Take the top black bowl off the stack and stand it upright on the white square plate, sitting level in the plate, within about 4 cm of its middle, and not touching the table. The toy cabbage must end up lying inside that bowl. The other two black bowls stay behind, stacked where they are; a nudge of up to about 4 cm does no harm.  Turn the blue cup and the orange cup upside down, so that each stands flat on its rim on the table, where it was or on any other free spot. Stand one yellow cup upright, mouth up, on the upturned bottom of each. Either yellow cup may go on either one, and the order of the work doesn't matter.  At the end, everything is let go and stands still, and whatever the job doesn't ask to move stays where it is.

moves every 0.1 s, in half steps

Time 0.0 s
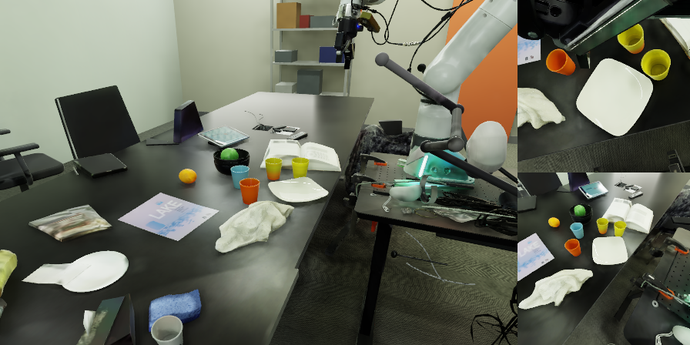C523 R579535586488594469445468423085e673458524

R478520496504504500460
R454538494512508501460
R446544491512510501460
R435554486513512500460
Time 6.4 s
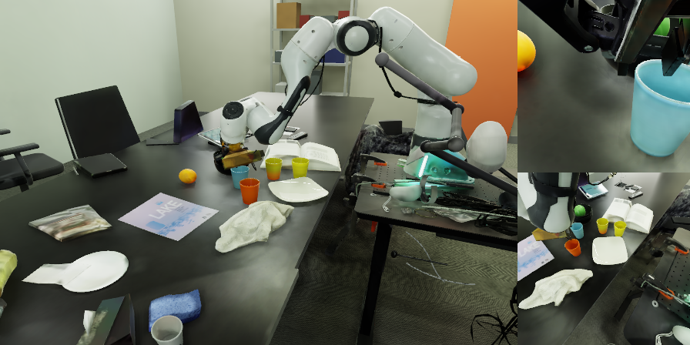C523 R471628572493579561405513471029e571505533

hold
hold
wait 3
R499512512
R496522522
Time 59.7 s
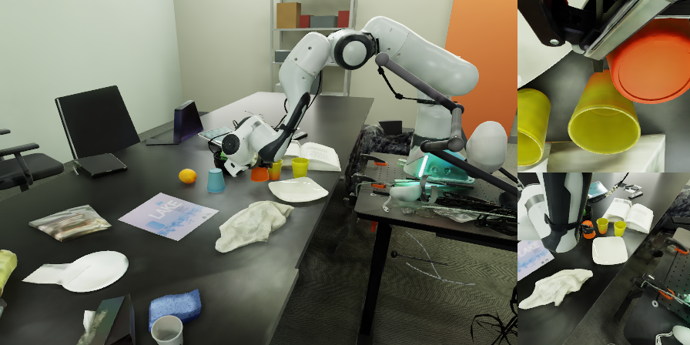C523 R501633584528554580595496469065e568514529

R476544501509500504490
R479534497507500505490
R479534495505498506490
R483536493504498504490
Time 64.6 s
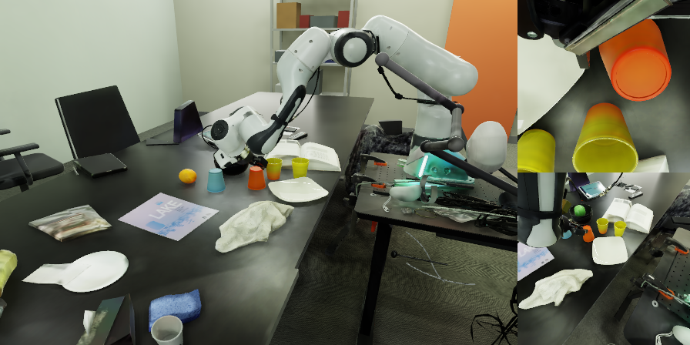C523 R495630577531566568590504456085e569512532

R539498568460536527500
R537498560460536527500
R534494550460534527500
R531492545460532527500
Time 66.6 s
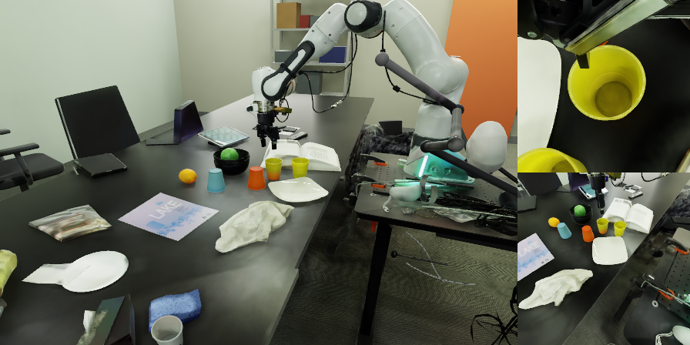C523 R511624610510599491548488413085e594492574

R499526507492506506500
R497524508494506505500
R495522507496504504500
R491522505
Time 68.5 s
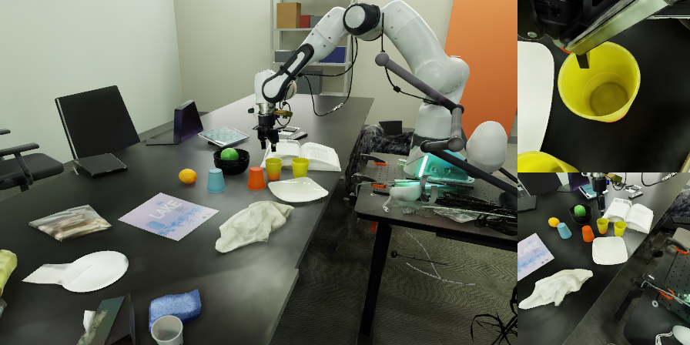C523 R510628611506599488546487412085e594495576

R503500496
hold
hold
hold
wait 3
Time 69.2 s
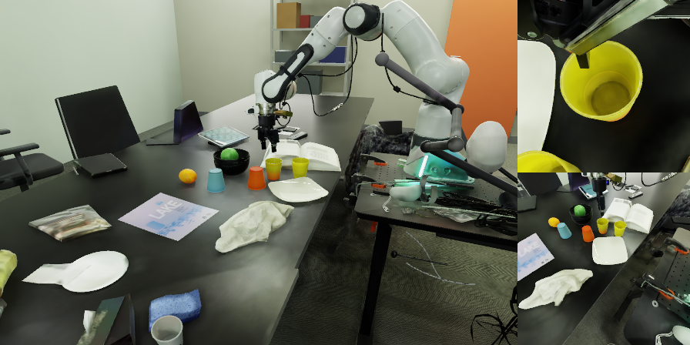C523 R510628611507599488546486412085e593495576

hold
R500502500500500500460
R502506499500500500460
R503512501500500500460
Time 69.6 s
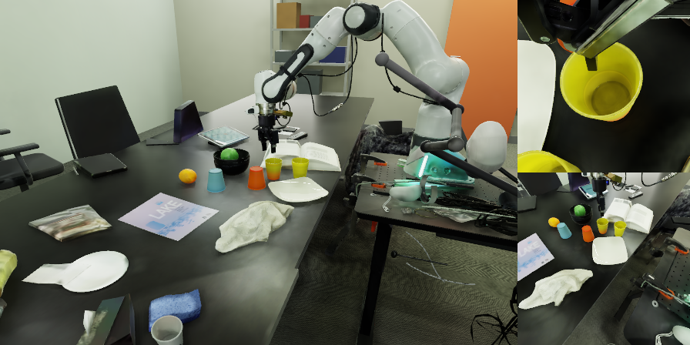C523 R510628611507599488546486412070e593495576

R503518501500500500460
R504526498501500502463
R501530497501500502472
R499534498501500502481
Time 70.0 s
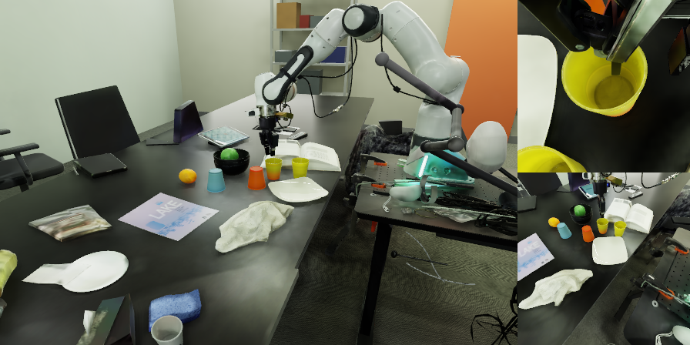C523 R512630611508599487545485412039e593496576

R496534500504500503490
R492532502
R490528503504500504500
R490526503
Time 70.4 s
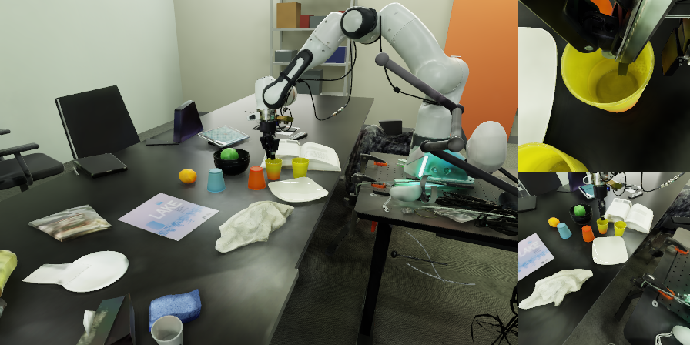C523 R513634610509599487545484412029e592497577

R491524505
R489526505
R490520507
R490516507
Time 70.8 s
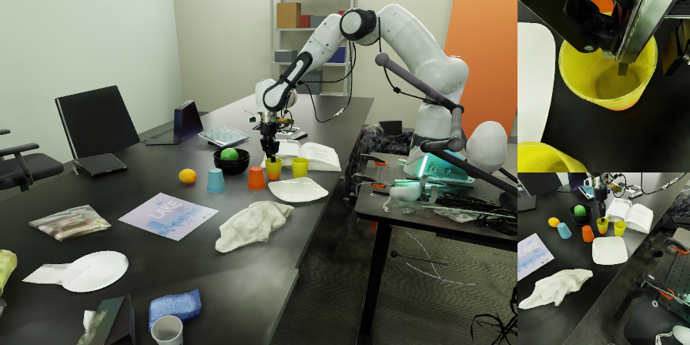C523 R513637609509599487545484412029e591499577

R488510508
R488508508
R488506508
R488506508
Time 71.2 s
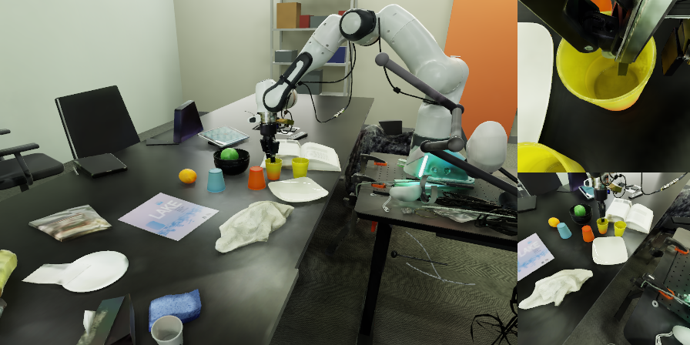C523 R512637609508599487545485412029e591499577

R490506507
R494506505
R497504504
hold
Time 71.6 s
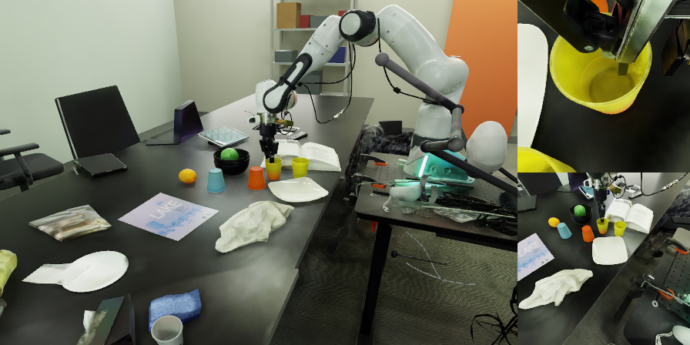C523 R511638610506599488546486412029e591500577

hold
hold
hold
hold
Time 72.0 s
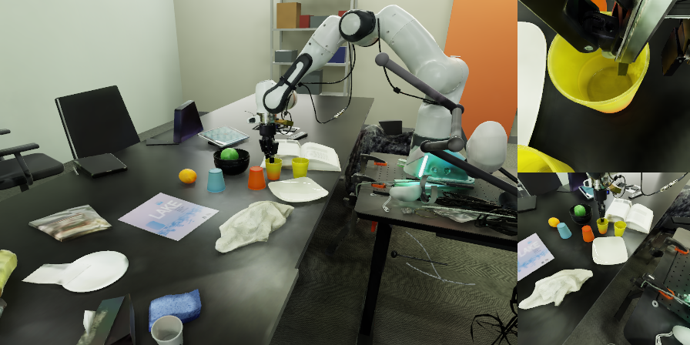C523 R511638610507599489546487412029e591500577

hold
R502500499500502500472
R501500497500500500472
R501500497500500500474
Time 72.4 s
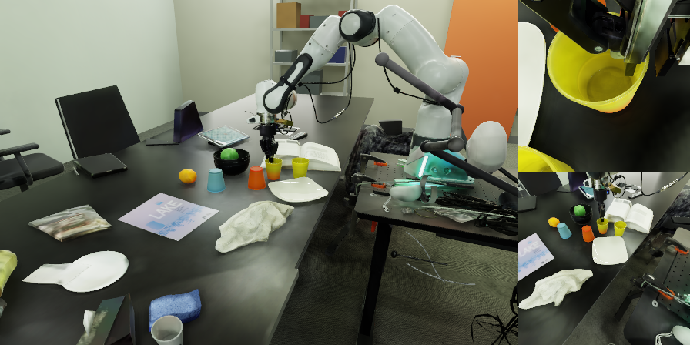C523 R511638610507599489546487412014e591500577

R501500497500500500483
R501500497498500501491
hold
hold
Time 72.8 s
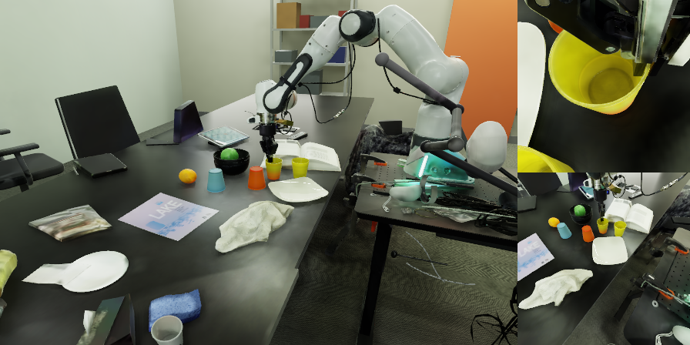C523 R511638610507599489546487412004e591499577

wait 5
R501470497
R501440497
R487394491500506500497
R478356482499514498497
R460336466498526496497
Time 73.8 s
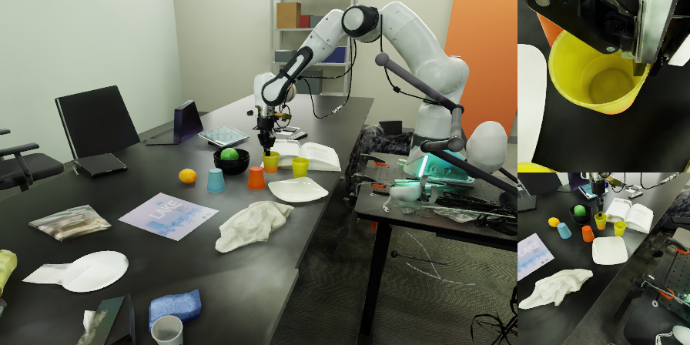C523 R507627611504599489542488410004e593495575

R447332453496534497497
R435368448497538495497
R429404444497540495497
R432438449496540496497
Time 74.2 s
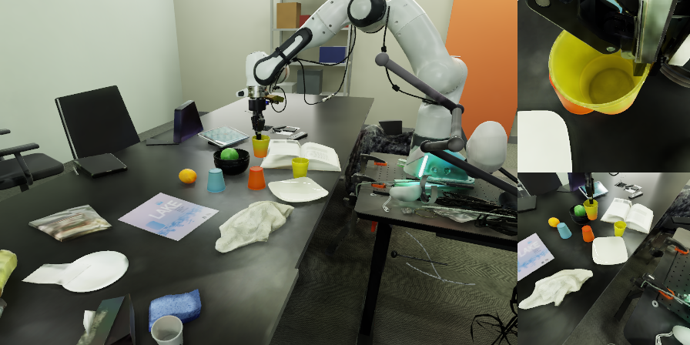C523 R497608604502599489526488404004e593488569

R429464453496542496497
R425476457496544496497
R429486466497538495497
R421492464498540496497
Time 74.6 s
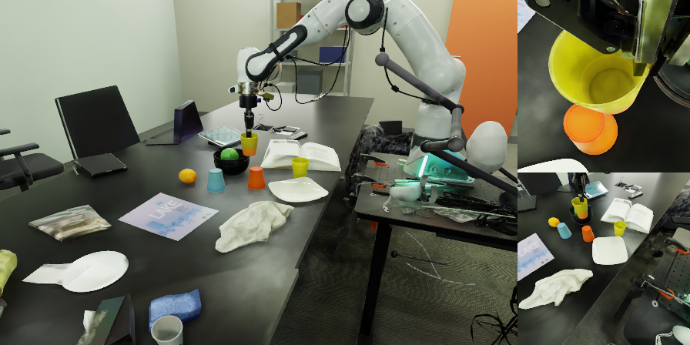C523 R487605597500599488506488401004e589490566

R416496462496542497497
R421498464496538497497
R418500463496538496497
R413500461497542495497
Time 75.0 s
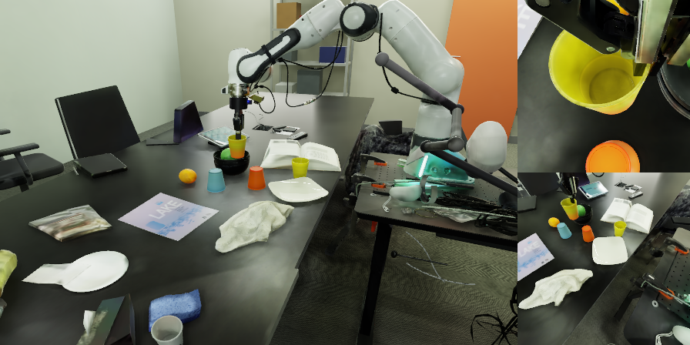C523 R476605592497599488486487402004e584496563

R419500465498538496497
R416508462498538496497
R418514461496538497497
R422518465496536497497
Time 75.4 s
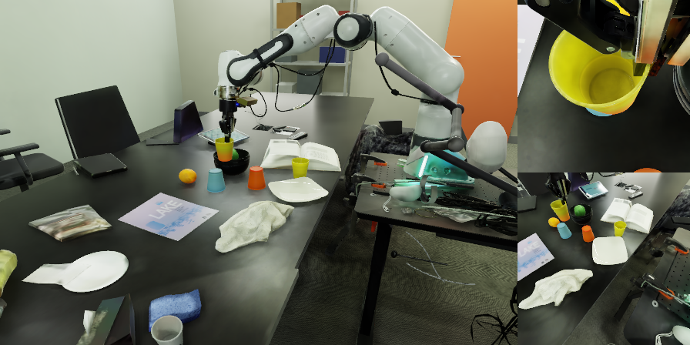C523 R465607586495599488468487406004e578504560

R440514474496526497497
R458520483498518496497
R471524488498512496497
R478526491498508496497
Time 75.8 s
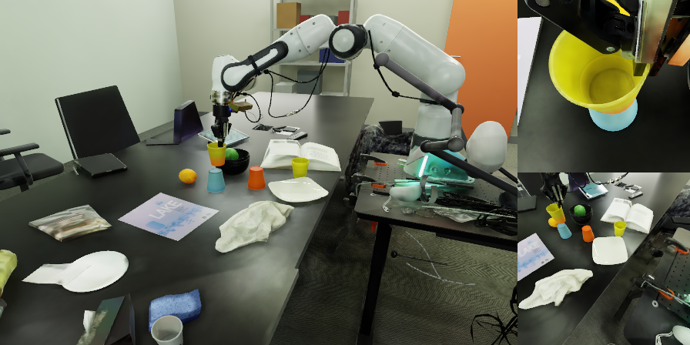C523 R460611584494599489460487409004e574511558

R482524491498506496497
R484518490498506496497
R487508488
R490504489
